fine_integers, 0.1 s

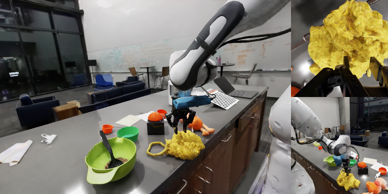R 359 -15 91, 1 -1 -100, 48 88 0, 40. Camera 10 467 413, 74 -62 -25, -65 -76 -7
35945,-1514,9142,7769,30358,-67,4000

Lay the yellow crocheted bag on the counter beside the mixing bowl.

36248,-1368,6210,7764,30505,-93,4013
